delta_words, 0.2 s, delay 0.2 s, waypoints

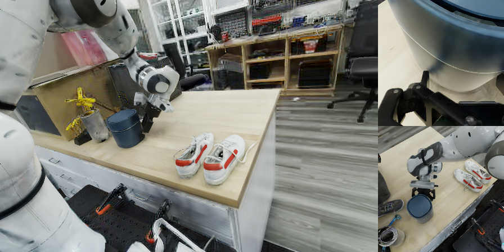R -332 409 789, -67 73 -15, -22 0 98, 87. Camera 431, -10 47 88, 98 21 0

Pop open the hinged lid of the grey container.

R right 23 up 66 near 5 tipaway 3 tipright 7 close 12
